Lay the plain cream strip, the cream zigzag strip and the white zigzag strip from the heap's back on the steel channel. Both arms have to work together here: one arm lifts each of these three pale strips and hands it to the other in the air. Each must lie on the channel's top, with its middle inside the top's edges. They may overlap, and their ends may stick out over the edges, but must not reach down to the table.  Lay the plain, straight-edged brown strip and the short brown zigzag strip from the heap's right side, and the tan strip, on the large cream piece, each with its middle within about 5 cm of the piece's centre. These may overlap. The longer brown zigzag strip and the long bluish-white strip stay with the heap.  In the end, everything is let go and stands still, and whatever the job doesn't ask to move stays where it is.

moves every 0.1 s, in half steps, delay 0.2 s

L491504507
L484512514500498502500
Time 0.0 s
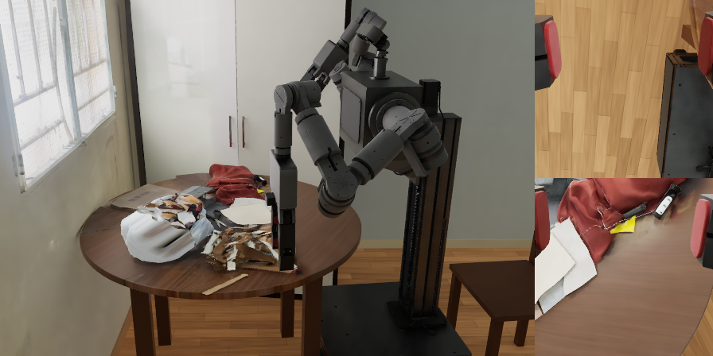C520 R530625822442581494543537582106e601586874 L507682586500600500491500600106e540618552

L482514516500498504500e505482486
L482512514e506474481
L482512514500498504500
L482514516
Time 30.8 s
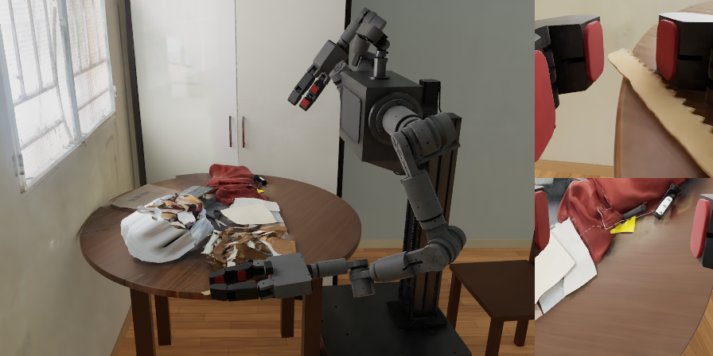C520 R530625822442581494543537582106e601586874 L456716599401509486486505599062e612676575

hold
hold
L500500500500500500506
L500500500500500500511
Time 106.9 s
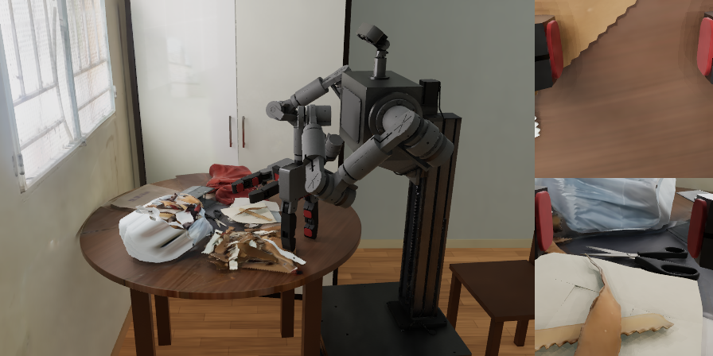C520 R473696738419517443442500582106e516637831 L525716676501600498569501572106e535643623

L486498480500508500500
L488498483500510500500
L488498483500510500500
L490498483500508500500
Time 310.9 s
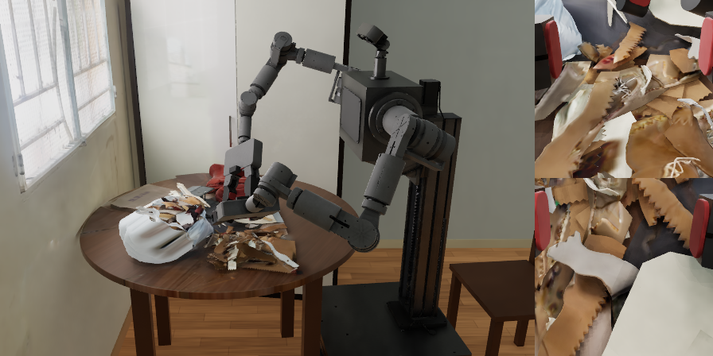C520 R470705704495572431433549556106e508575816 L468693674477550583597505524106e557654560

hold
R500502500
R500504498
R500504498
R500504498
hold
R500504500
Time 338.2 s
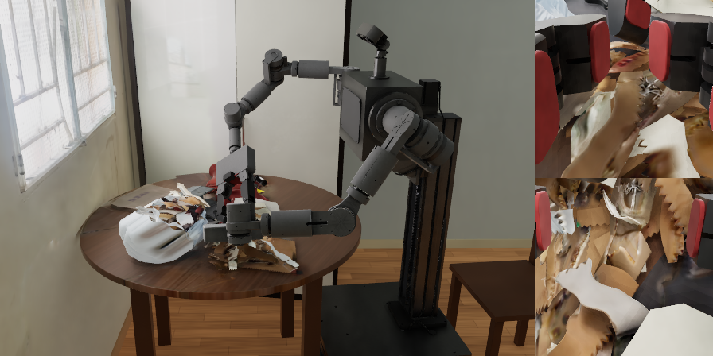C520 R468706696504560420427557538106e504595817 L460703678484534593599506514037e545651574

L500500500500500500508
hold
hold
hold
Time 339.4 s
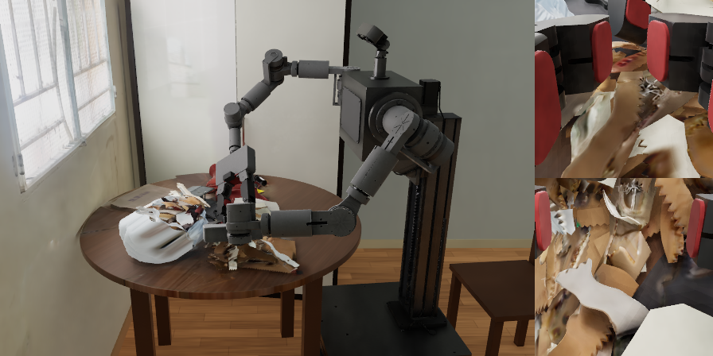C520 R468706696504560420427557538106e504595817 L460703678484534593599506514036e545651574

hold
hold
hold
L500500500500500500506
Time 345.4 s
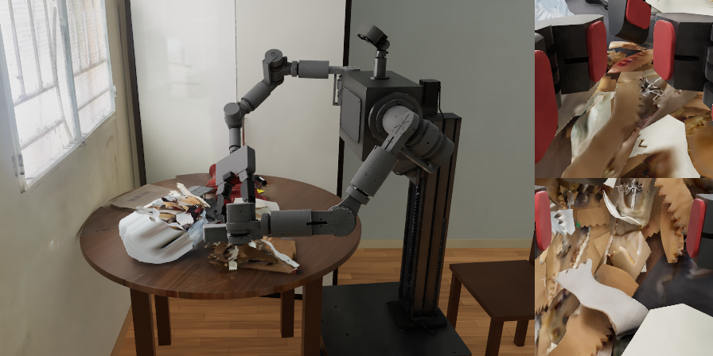C520 R468706696504560420427557538106e504595817 L460703678484534593599506514048e545651574

hold
hold
L500500500500500500507
L500500500500500500510
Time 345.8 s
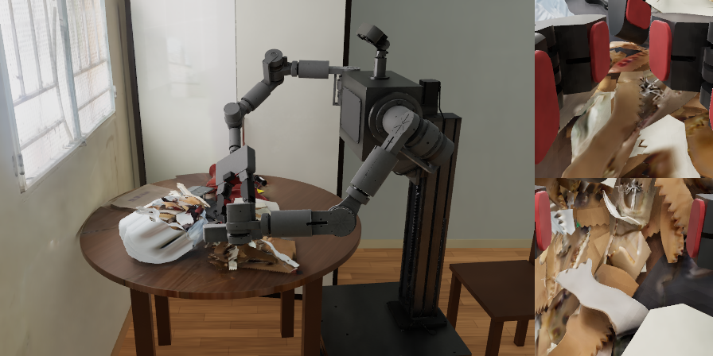C520 R468706696504560420427557538106e504595817 L460703678484534593599506514037e545651574

L500500500500500500510
hold
hold
hold
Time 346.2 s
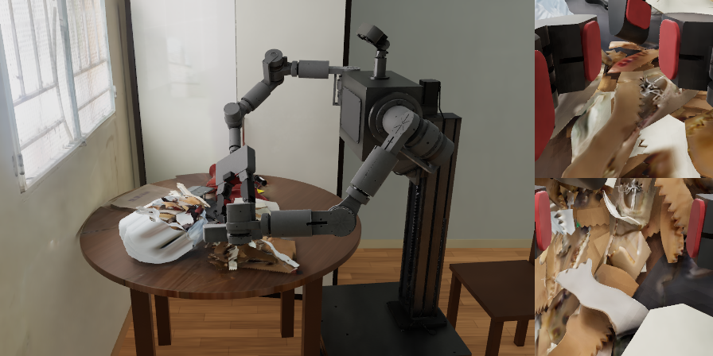C520 R468706696504560420427557538106e504595817 L460703678484534593599506514050e545651574

L500500500500500500507
L500500500500500500512
L500500500500500500509
hold
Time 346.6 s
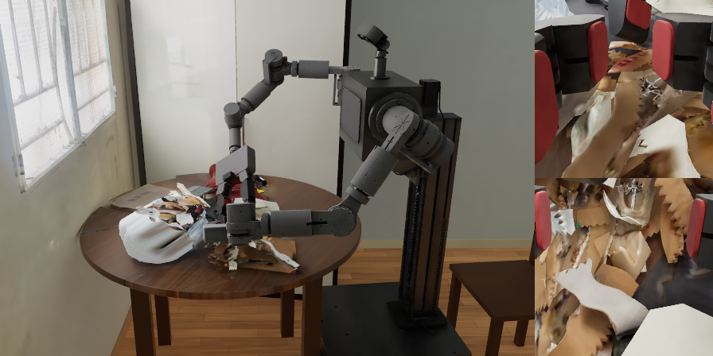C520 R468706696504560420427557538106e504595817 L460703678484534593599506514048e545651574

hold
L500500500500500500505
L502500500500500500510
L500500500500500500511
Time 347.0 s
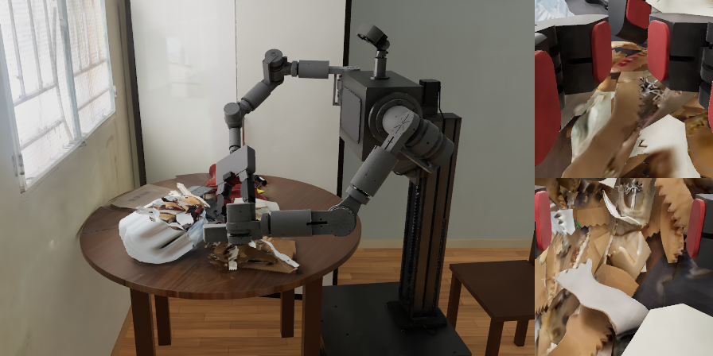C520 R468706696504560420427557538106e504595817 L460703678484534593599506514037e545651574

L500500500500500500505
hold
hold
L495504512
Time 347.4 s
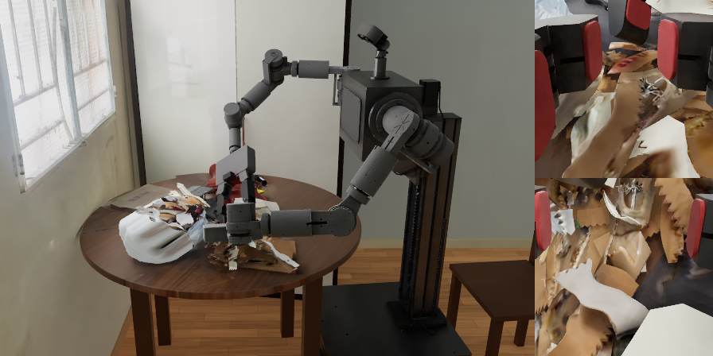C520 R468706696504560420427557538106e504595817 L460703678484534593599506514047e545651574

L490508521500500500510
L492506515500502500512
L494506517
L495506524
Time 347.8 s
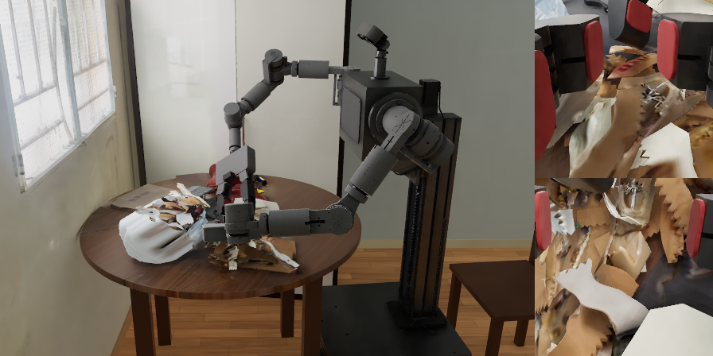C520 R468706696504560420427557538106e504595817 L459704680485534593599506514053e543651576

L501506524
L506508521
L512512521500500500510
L514512520500500500511
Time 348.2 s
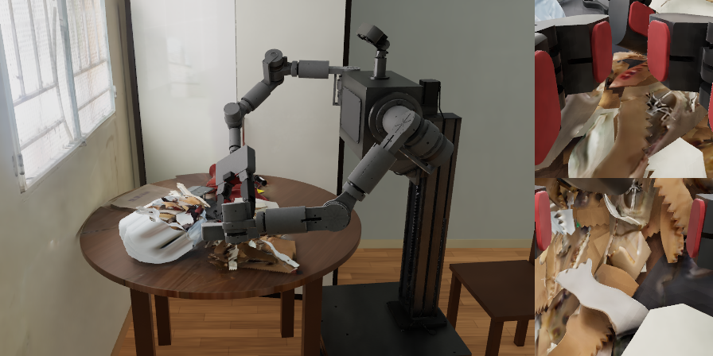C520 R468706696504560420427557538106e504595817 L459705684485534593599506513037e542650579

L511508511
L509508509
L513510513
L511510509500500498509
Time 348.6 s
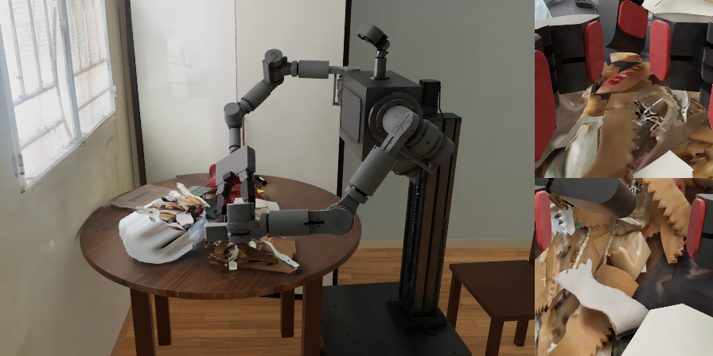C520 R468706696504560420427557538106e504595817 L460707688484534593599506514042e544653580

L508508505500500500460
L505506507500500500461
L505506507498500500495
L502502504
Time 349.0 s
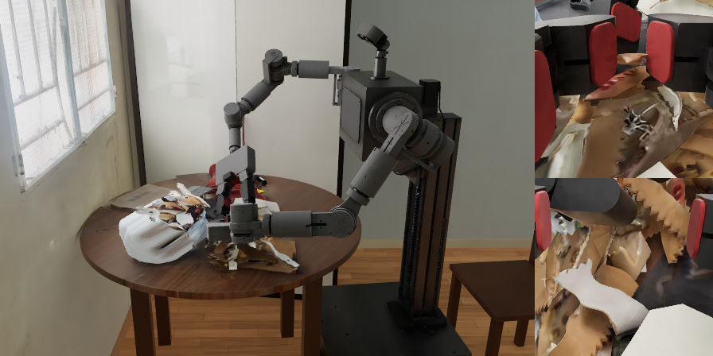C520 R468705696504559420427557538106e504595817 L462707690485533593599506514012e546655580

R500496504 L500502504
R501492508 L501500506
R501490510
R499492508
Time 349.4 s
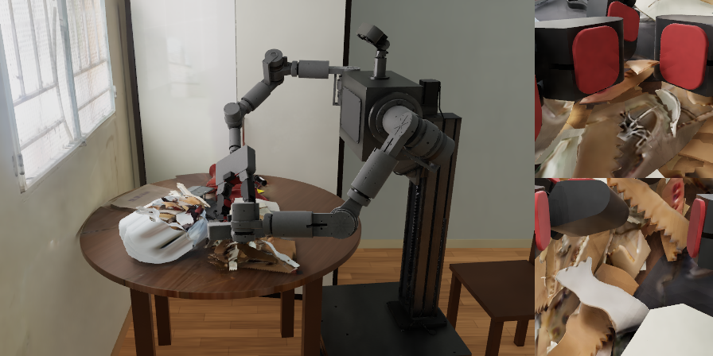C520 R468705696504559420427557538106e504594818 L462708691484534593599506514002e546656580

R499492508
R501492508
R499494506
R499496506
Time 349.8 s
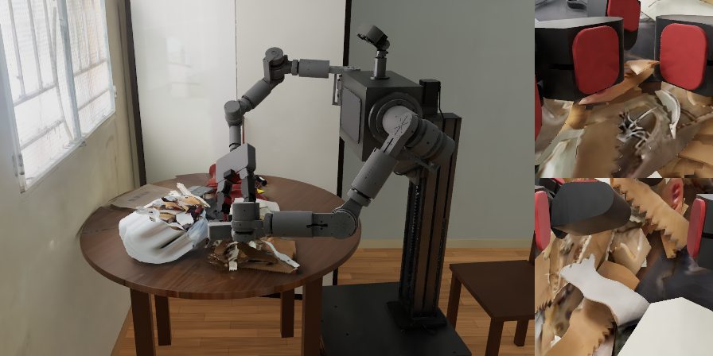C520 R468704698504560420427556538106e505593819 L462708691484534593599506514002e547656580

R500496504
R500496504
R502496504
R500496504
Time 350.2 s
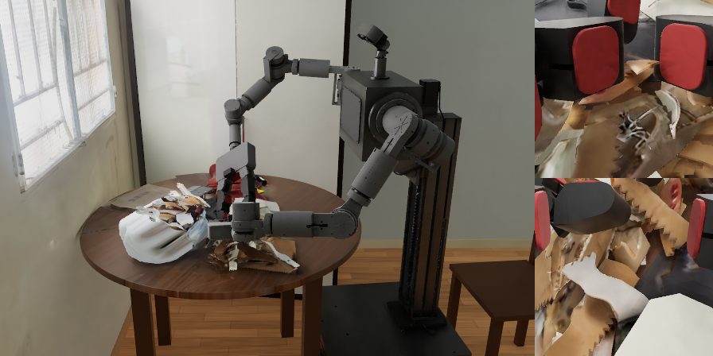C520 R468703699504560420427556538106e505592820 L462708691484534593599506514002e547656580

R500498504
R500498504
R502496504
R502496504
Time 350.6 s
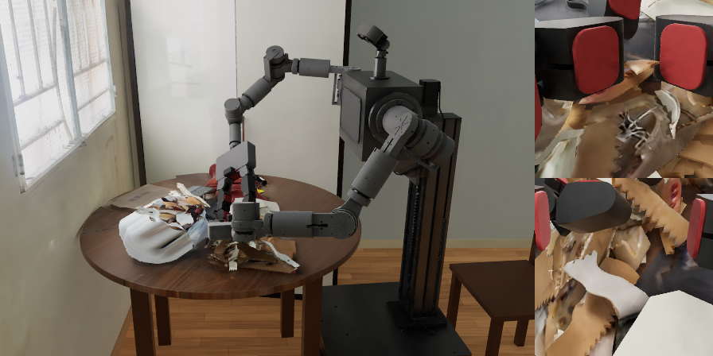C520 R468702700504560420427556538106e505591821 L462708691484534593599506515002e547656580

R500496504
R500496504
R500498504
R500498504
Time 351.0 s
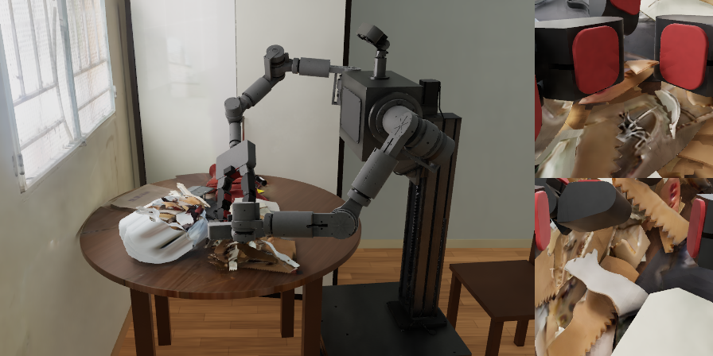C520 R468701701504560420426556538106e505591821 L462708691484534593599506515002e547656580

R502496504
R500496504
hold
hold
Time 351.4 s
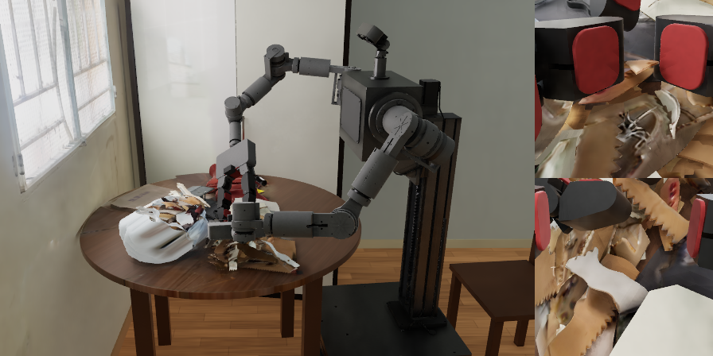C520 R468701701504560420426556538106e506590822 L462708691484534593599506515002e547656580

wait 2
R493492523503494506500e503486506
R477472586514482524500e516450522
R461448663526470539500e534414542
R455430720534462544500e553398552
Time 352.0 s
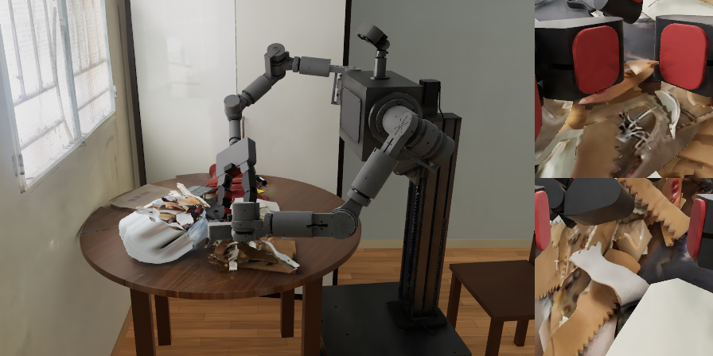C520 R467698709505563423421550535106e508584825 L462708691484534593599506515002e547656580

R463420737536464540500e563402553
R480426711533474532500e563418547
R494450636520484518500e545450531
R499478552507494507500e515484510
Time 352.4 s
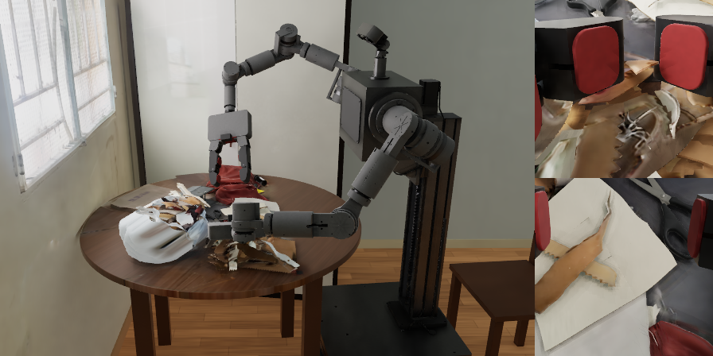C520 R458682756500582442404515522106e518568834 L462708691484534593599506515002e547656580

R501496510
hold
hold
hold
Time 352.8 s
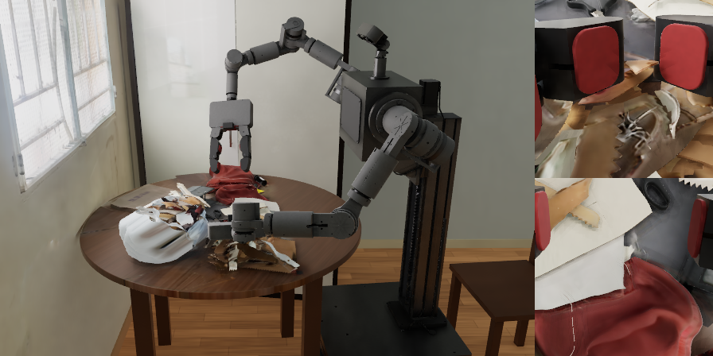C520 R458680764499584445403512520106e522563837 L462708692484534593599506515002e547656580

L502488500
L504478500502500500500
L506466501504498500500
L510458503504498500500
L518460518506500501500
L524464535506500501500
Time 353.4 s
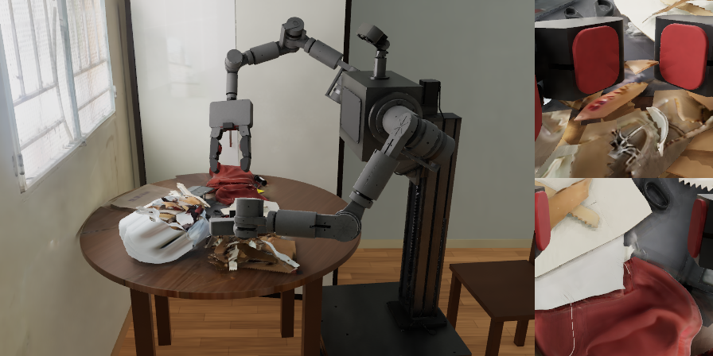C520 R458680764499584445403512519106e522563837 L464703692484532593599507514002e549658579

L521478532
L515490526504498500500
L514494522
L514494524
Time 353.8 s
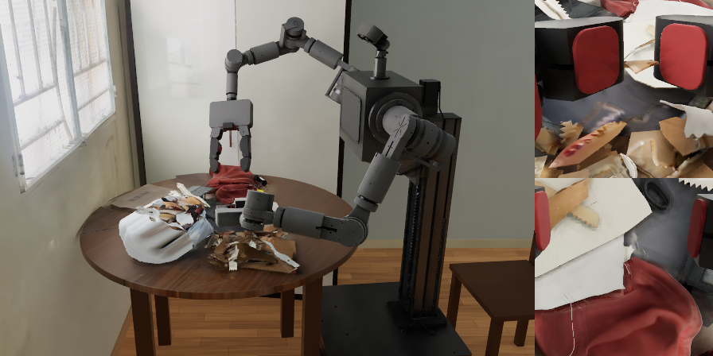C520 R458680764499584445403512519106e522563837 L469696699484529594599507515002e554662578

L512494523502500500500
L507496513
L508498515
L510496521502498500500
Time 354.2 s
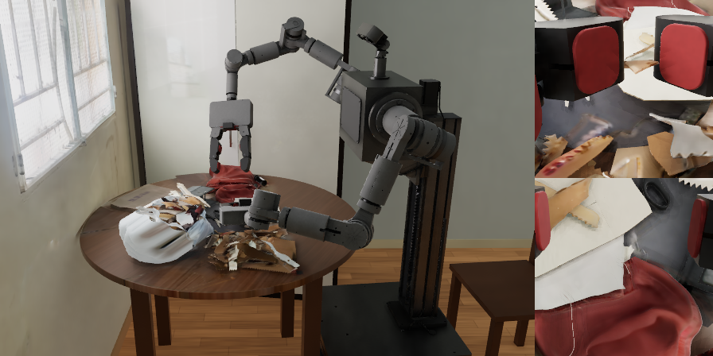C520 R458680764499584445403512519106e522563837 L471696702483528595599507515002e556664579

L511496525504498500500
L511496525
L511496525502500500500
L506498515
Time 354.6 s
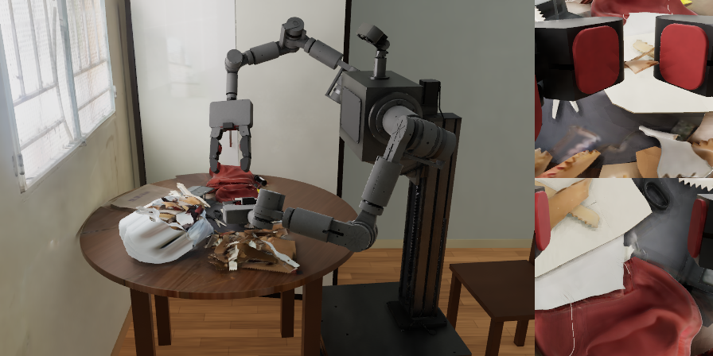C520 R458680764499584445403512519106e522563837 L473695707483526595598507516002e558666580

L504500515502500498500
L508500521
L509498527504500500500
L509502527
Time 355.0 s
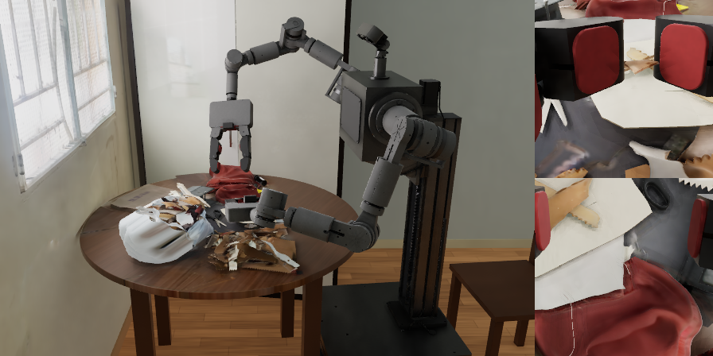C520 R458680764499584445403512519106e522563837 L475695711483525595598506516002e559667582

L509500527
L504500515
L503500514502498500500
L504504521
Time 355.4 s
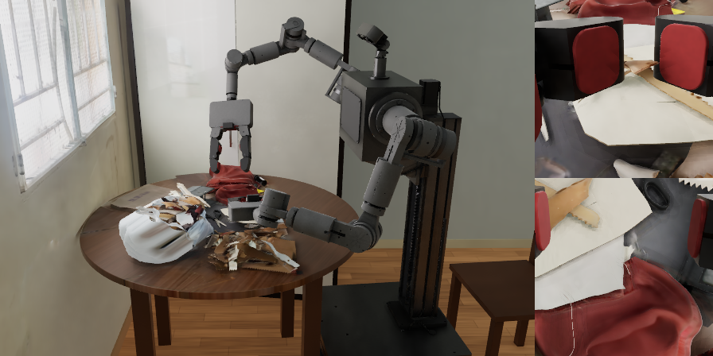C520 R458680764499584445403512519106e522563837 L477695716483524596599506516002e560669585

L506504523504500500500
L506502521
L506502519
L504502519
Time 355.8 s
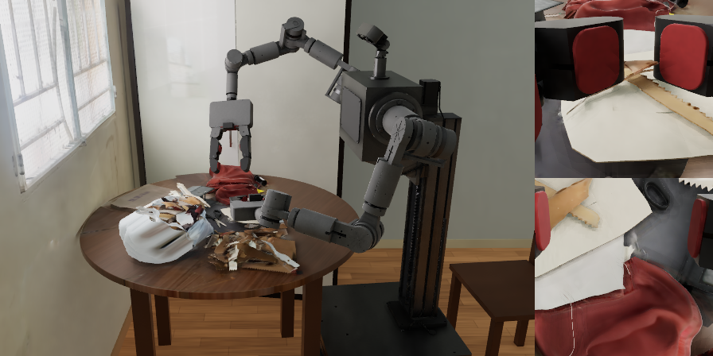C520 R458680764499584445403512519106e522563837 L478696720482522596598506517002e562670587

L503502514502498500500
L501502510
L503502512
L503500512
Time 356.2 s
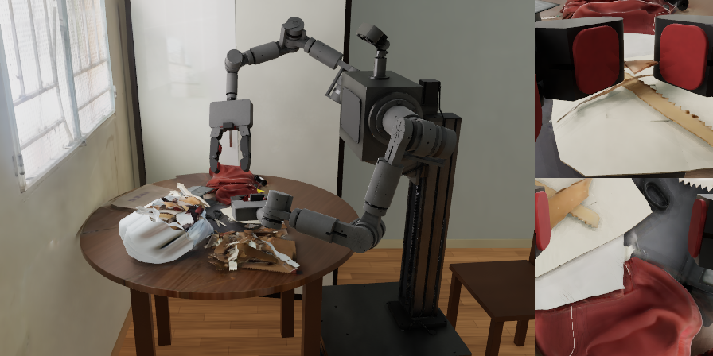C520 R458680764499584445403512519106e522563837 L479697724482521596598506518002e563671590

L503500510
L501502510
L501502508502500500500
L501500508
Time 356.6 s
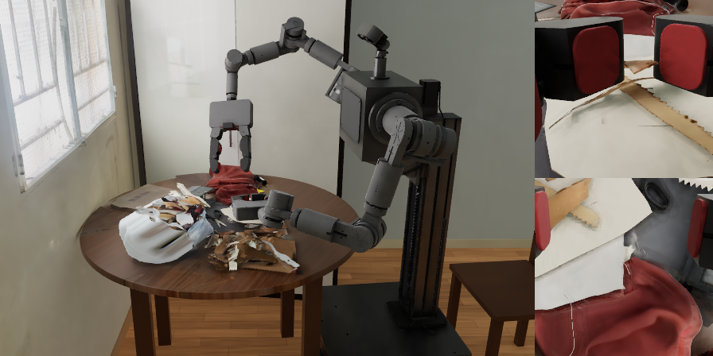C520 R458680764499584445403512519106e522563837 L479697726481521596598507518002e563671591

L503500508
L501500506
L500500504
L502498504
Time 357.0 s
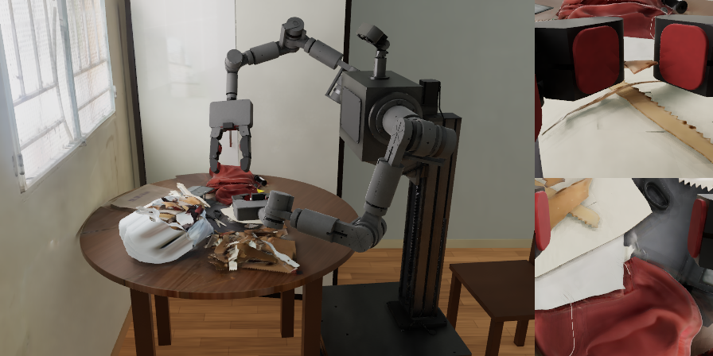C520 R458680764499584445403512519106e522563837 L480697728481520596598506518002e563672592

L502500504
L500500504
L500500504502500500500
L501500506
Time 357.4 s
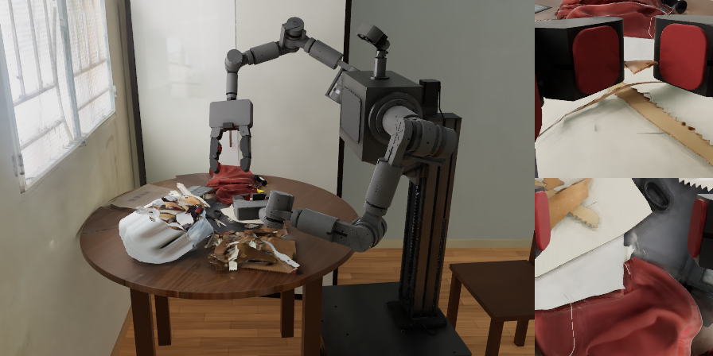C520 R458680764499584445403512519106e522563837 L480697729481520596598506518002e563672593

L501498506
L502500504
L500500504
L500500504
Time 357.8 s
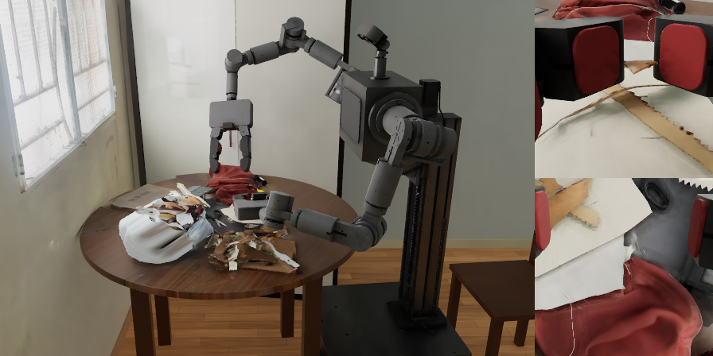C520 R458680764499584445403512519106e522563837 L481697730482519596598506517002e563672593

L500500504
hold
hold
hold
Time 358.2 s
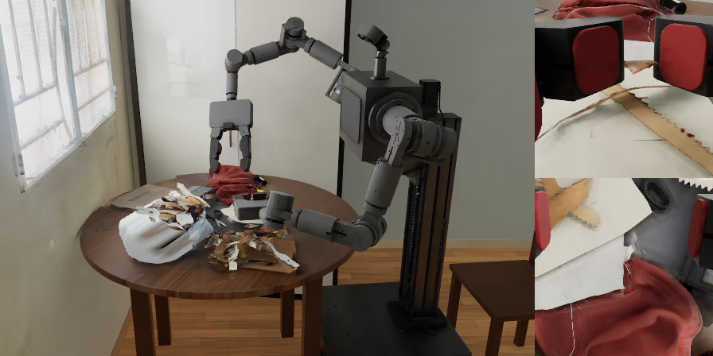C520 R458680764499584445403512519106e522563837 L480698730481519596598506518002e564672594

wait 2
L500512502
L500524502
L500522500
L500520500
L500522500
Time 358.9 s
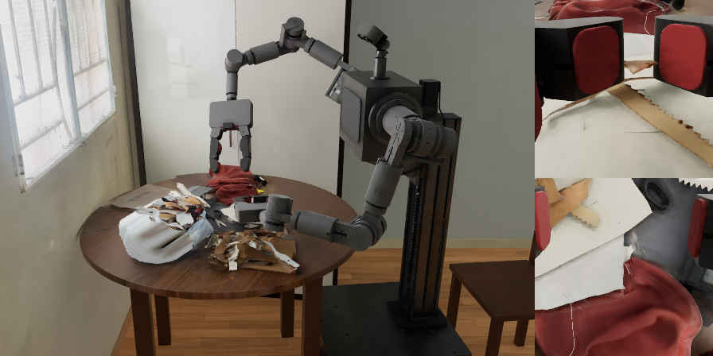C520 R458680764499584445403512519106e522563837 L481701731482520596598507517002e564672595

L502516500
L500510500
L500502500502500500540
L500500500502500500540
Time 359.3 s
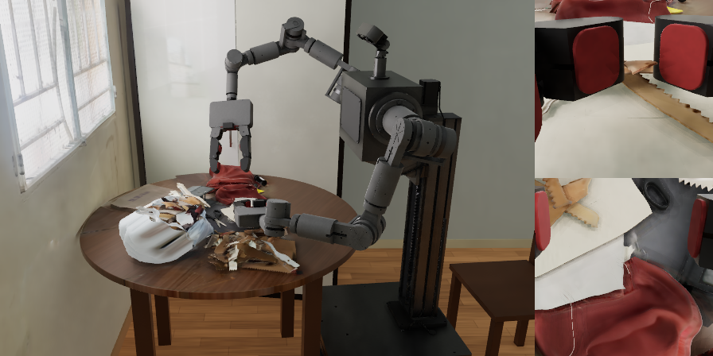C520 R458680764499584445403512519106e522563837 L480705731481519596598506518002e564672596

L500500500500500500524
L500500500500500500527
hold
L500500500500500500508
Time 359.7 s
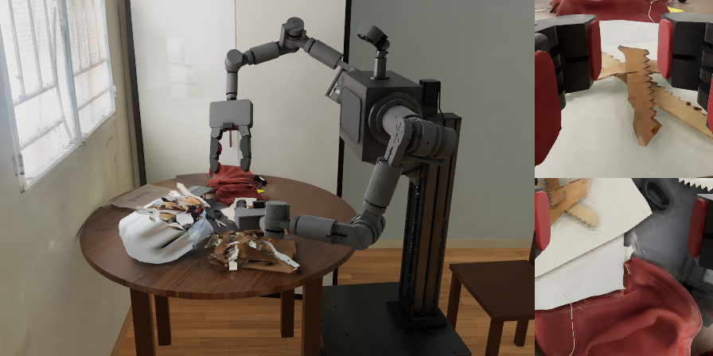C520 R458680764499584445403512519106e522563837 L480705731481519596598507518056e564672597

L500500500500500500510
L500500500500500500508
hold
hold
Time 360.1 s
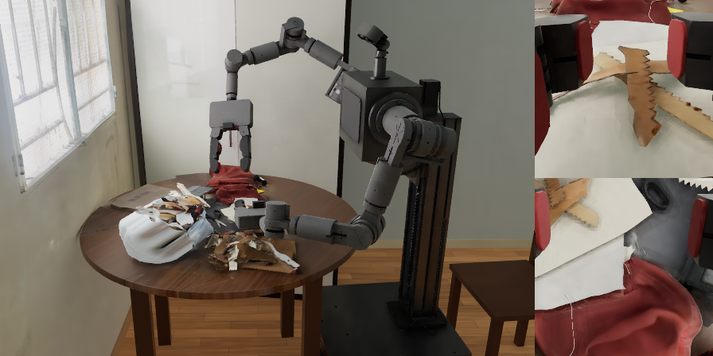C520 R458680764499584445403512519106e522563837 L480705731481519596598507518065e564672597

hold
L500500500500500500510
L500500500500500500511
hold
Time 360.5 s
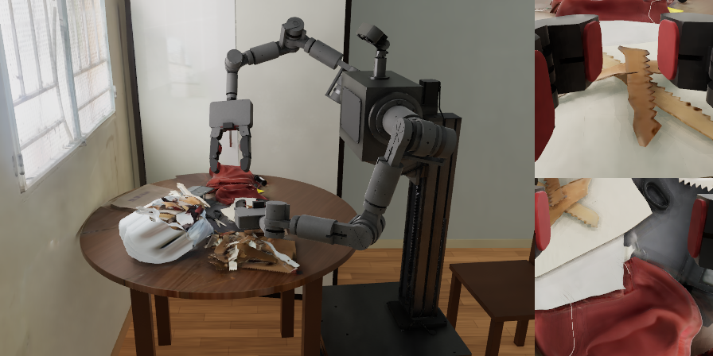C520 R458680764499584445403512519106e522563837 L480705731481519596598507518057e564672597

hold
hold
L500500500500500500508
L500500500500500500510
